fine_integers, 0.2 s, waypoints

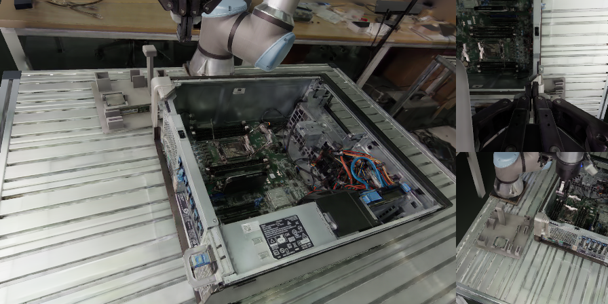R 328 -207 314, 0 0 -100, -2 -100 0, 0. Camera 699 -318 486, -56 38 -73, 36 91 20
32767,-20662,31363,31390,-300,3,32

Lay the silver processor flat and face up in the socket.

31836,-22368,29543,31393,-169,0,3
